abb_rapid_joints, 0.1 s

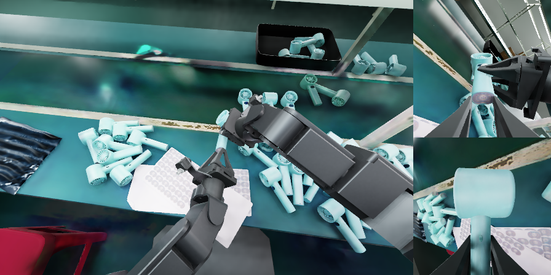R joints -28 20 51 -108 -89 -71 33, 505 -28 164, 33 46 -83, -28 -79 -55, 22. L joints -12 -6 -45 107 56 30 20, 431 -9 175, 96 -22 -18, 1 -61 79, 27. Torso joints 39. Base. Camera 217 26 636, 50 0 -87, 0 -100 0
T_ROB_R: MoveAbsJ [-27.7,19.7,50.7,-107.7,-89.3,-71.0,33.0], vmax, fine, tool0;
T_ROB_R: g_MoveTo 22.2;
T_ROB_L: MoveAbsJ [-11.9,-6.1,-45.1,106.7,56.2,29.5,19.6], vmax, fine, tool0;
T_ROB_L: g_MoveTo 27.3;
Set_torso [39.2];
Set_base [0.0,0.0,0.0];

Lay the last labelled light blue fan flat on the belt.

T_ROB_R: MoveAbsJ [-27.6,19.7,50.8,-107.4,-89.2,-70.9,33.0], vmax, fine, tool0;
T_ROB_R: g_MoveTo 0.0;
T_ROB_L: MoveAbsJ [-11.6,-6.0,-45.0,106.2,56.3,29.1,19.7], vmax, fine, tool0;
T_ROB_L: g_MoveTo 23.6;
